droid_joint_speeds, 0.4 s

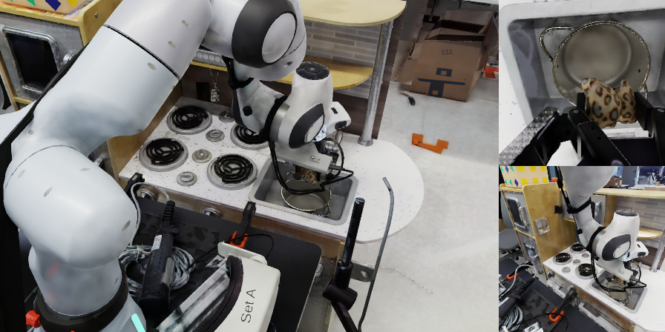R joints -20 56 4 -104 -4 169 -12, 625 -170 57, 17 0 -99, 4 100 0, 49. Camera -326 -386 974, 68 27 -68, 37 -93 0

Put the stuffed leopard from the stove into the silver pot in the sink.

[-0.03, 0.18, 0.02, 0.11, -0.01, 0.07, -0.04, 0.88]
